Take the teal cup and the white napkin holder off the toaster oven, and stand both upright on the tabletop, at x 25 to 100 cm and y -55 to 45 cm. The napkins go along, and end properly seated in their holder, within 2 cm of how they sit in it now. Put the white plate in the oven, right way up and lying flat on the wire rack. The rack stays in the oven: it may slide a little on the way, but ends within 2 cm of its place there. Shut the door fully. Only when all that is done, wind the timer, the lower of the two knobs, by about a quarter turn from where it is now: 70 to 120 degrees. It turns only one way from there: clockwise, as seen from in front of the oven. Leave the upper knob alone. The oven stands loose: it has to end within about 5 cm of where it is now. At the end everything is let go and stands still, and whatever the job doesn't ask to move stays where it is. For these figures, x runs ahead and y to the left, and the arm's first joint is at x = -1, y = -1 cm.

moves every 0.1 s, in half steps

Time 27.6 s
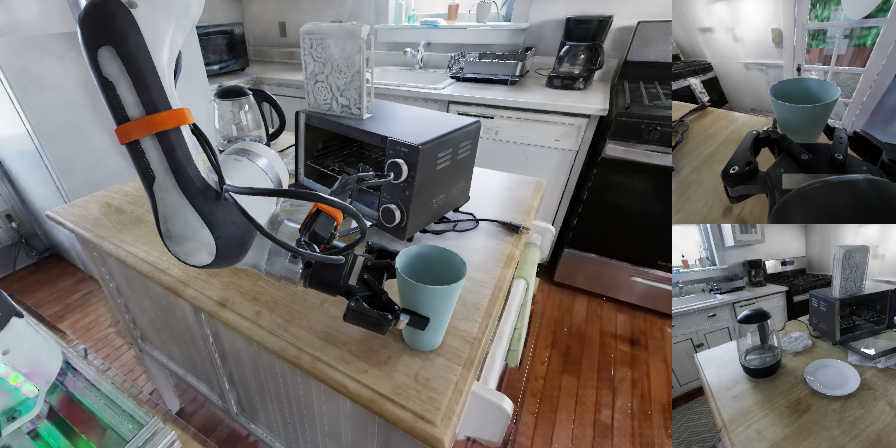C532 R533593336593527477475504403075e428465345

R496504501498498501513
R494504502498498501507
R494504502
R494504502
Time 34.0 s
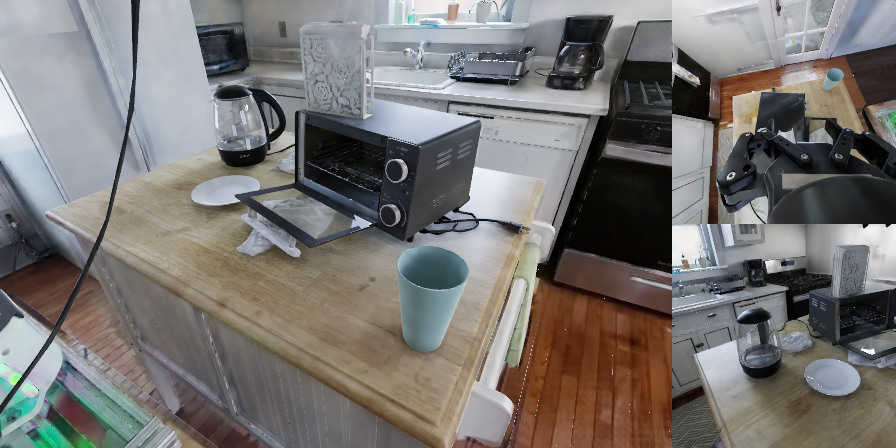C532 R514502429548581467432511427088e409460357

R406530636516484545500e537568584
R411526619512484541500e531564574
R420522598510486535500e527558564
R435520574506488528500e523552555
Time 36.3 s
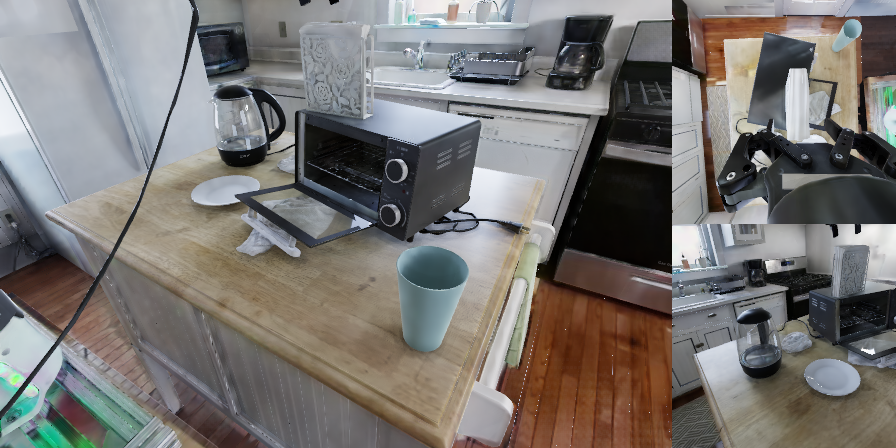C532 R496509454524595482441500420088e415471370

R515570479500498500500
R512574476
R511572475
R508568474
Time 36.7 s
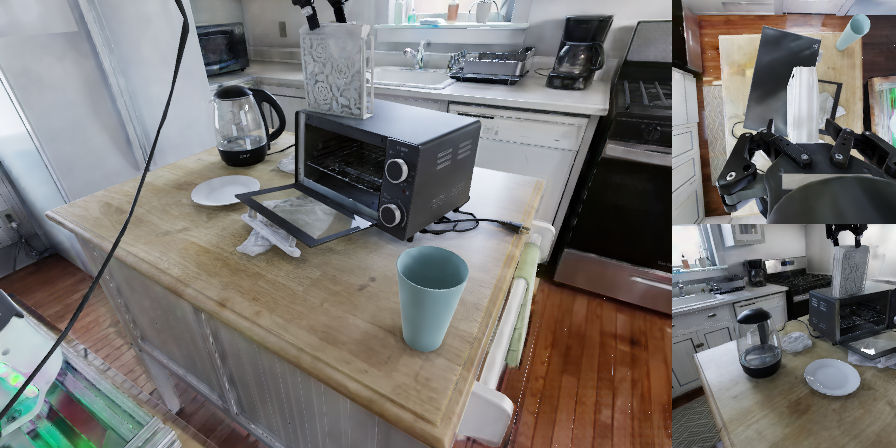C532 R500520452524595481441499419088e416470368

R507566475
R499546478
R494526482502498496460
R492510486502498496460
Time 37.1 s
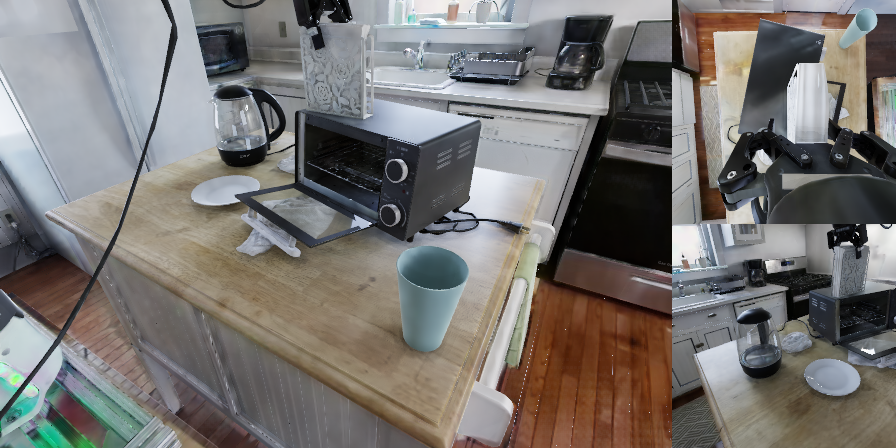C532 R501527451523595481441498419080e416469366

R492500489502498496460
R493498490502500496460
R494500492502500496460
R496504491500500497460
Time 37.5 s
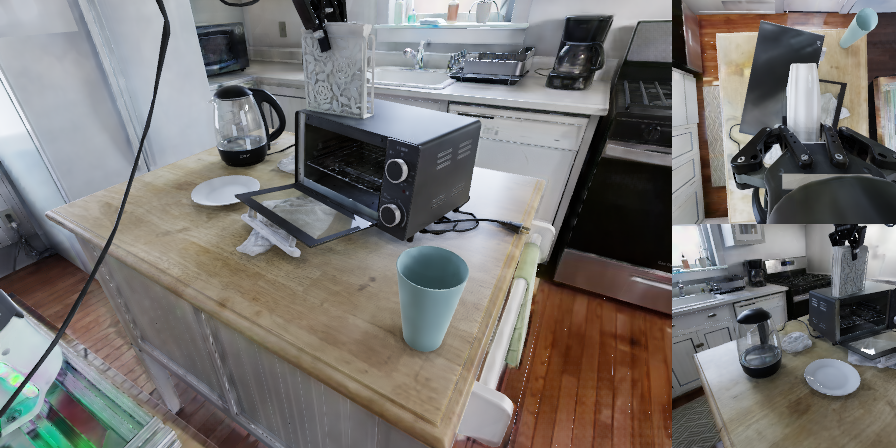C532 R500525450524595482441500419046e415467365

R496510491499498498460
R500512493499498498461
R501512494497500500461
R501512494497500500461
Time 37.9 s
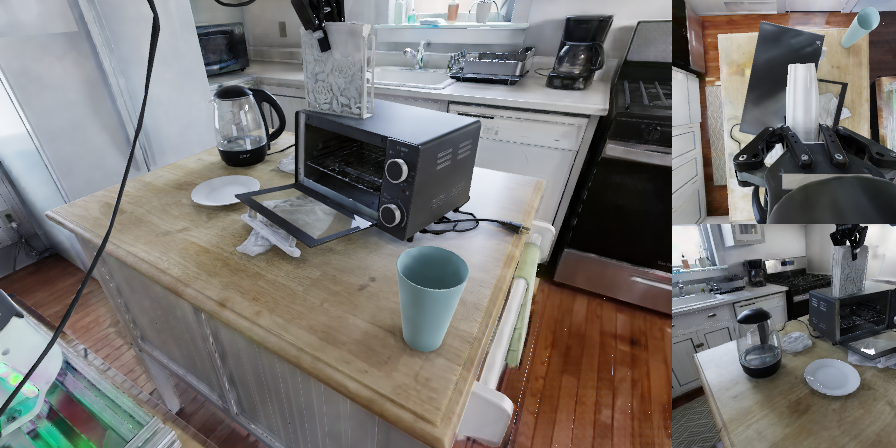C532 R500525450525595484441502419039e413465363

R502512496
R502512496
R502510496
R502510496
R500498493
R496486491
R493470488
R490452483
R487442482
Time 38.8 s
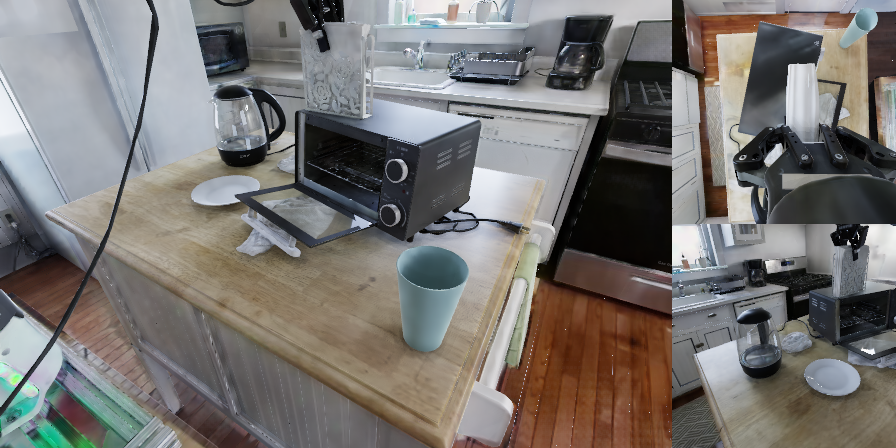C532 R499525449525595483441501419039e413465363

R488432484
R491434491
R495440496
R499448498
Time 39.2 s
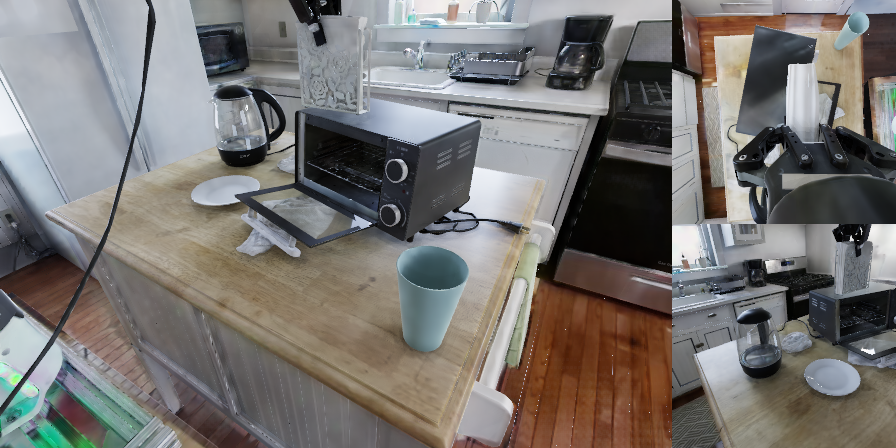C532 R498522447524595482440500420039e412464362

R501456502
R502462503
R504470505
R505482504
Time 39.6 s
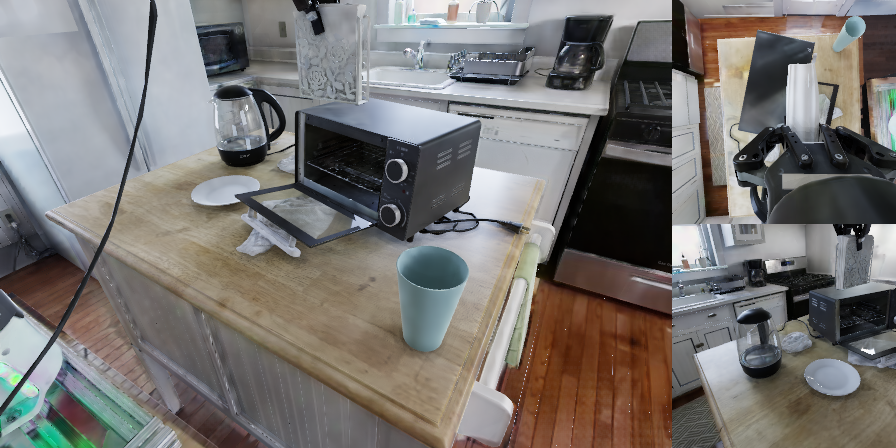C532 R497517447525595482441501419039e412463362

R505494504
R504502502
R504506502
R504508502
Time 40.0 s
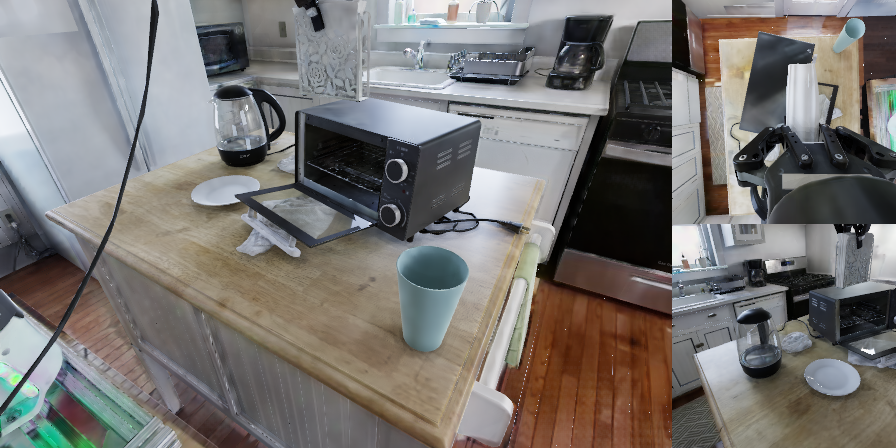C532 R497516447525595483441501419039e412463362

R504506502
R504504502
R504502502
hold
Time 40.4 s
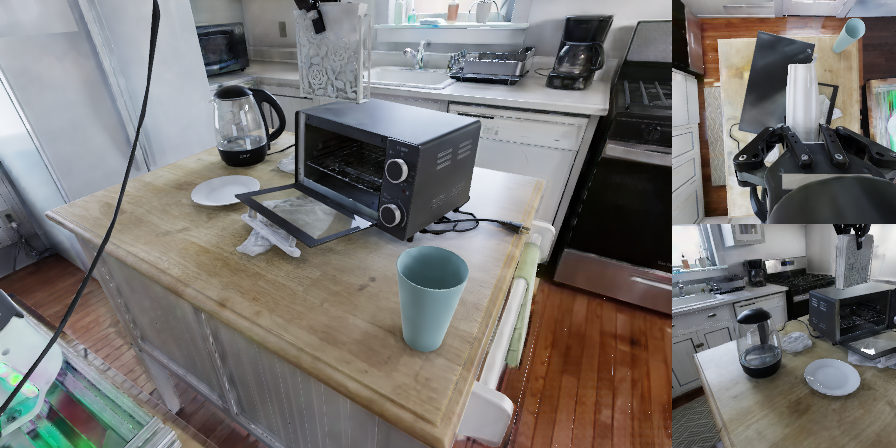C532 R498517447525595482441500419039e412464362

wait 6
R471508501500508500490
R442514502500516500490
R440514502500516500490
R419520495498522501490
R408522486498526501490
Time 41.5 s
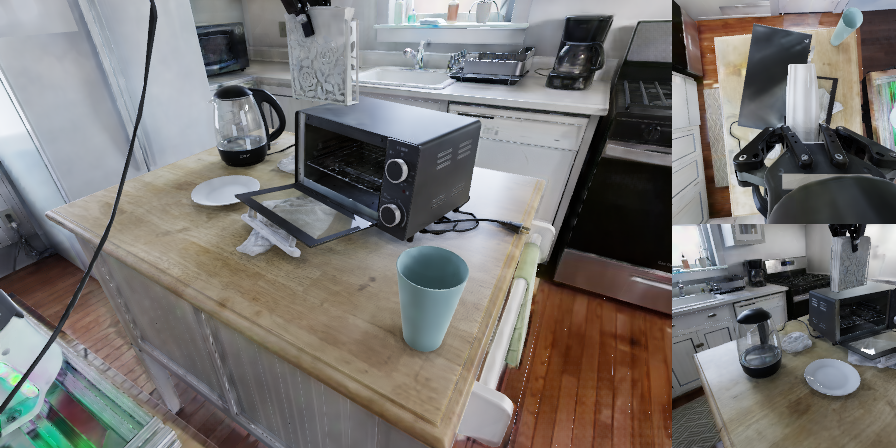C532 R491519450524595481437501422039e410464363

R396522479500530500490
R414514476501524502490
R408514476501526502490
R401516473501528502490
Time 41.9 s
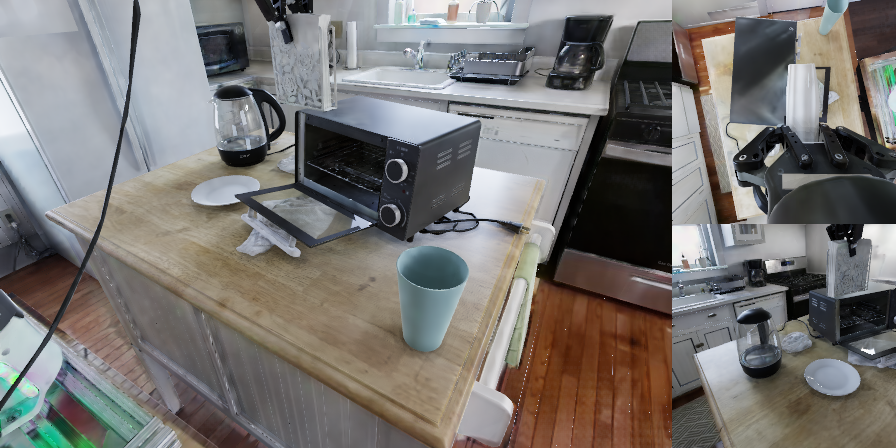C532 R481521451523595478429501429039e406462362

R390522474501532504490
R406518477501526504490
R402518478501526504490
R399520477502528503490
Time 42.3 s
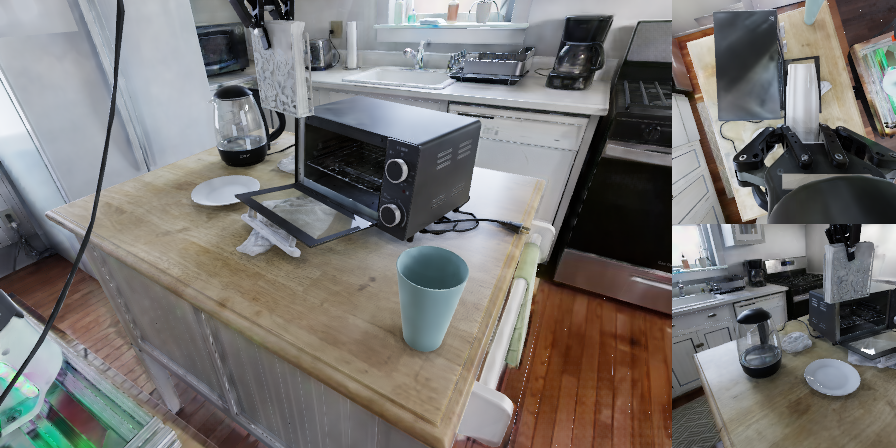C532 R471523451521595476423501436039e403460361

R388522475502532503490
R407518474501524504490
R404520474500526503490
R401522473500528503490
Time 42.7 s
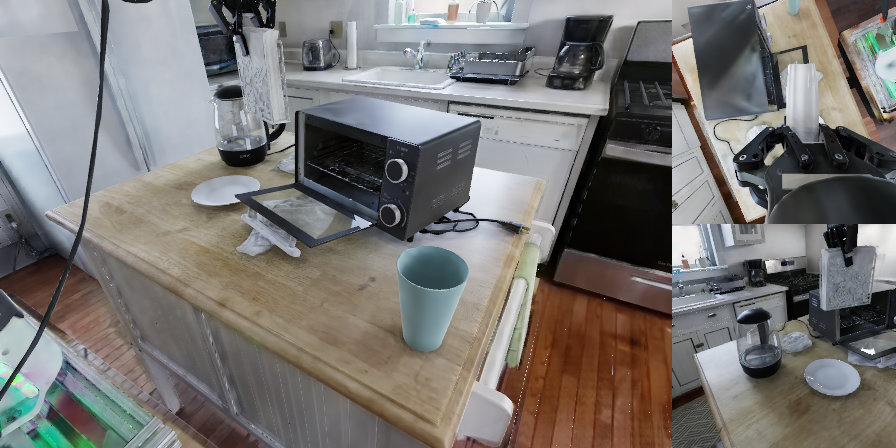C532 R459526452518595474416501446039e400458360

R392528475500532503490
R385534475500532503490
R382538474500532503490
R384540473500532503490
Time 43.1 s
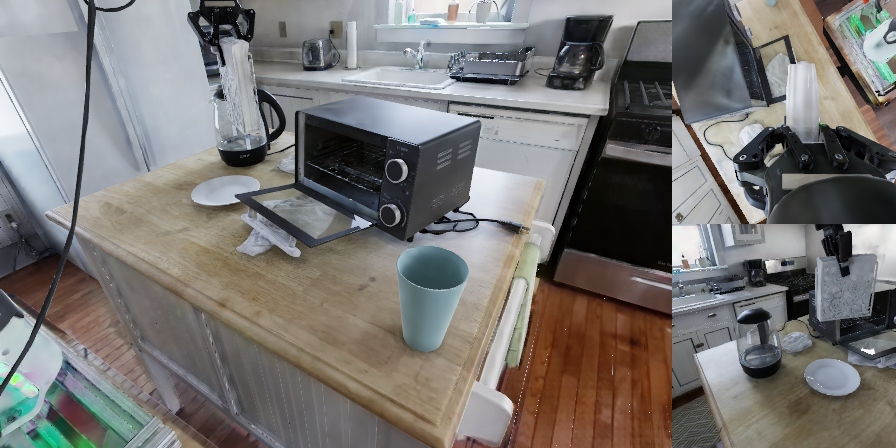C532 R445531452515595472410501456039e397457359

R388544473501532502490
R393548472501532502490
R395552475503532500490
R422538475503524500490
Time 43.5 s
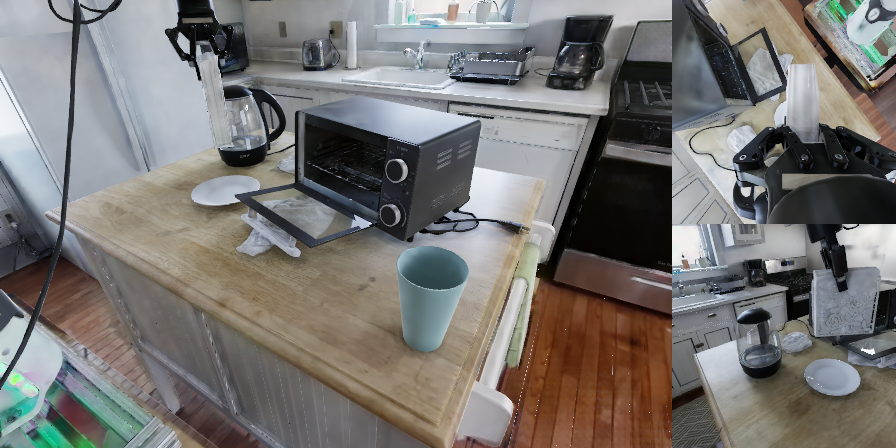C532 R432538452511595470405501468039e395457359

R422538478504524502490
R419540477504526502490
R407548478504530502490
R425536478503524500490
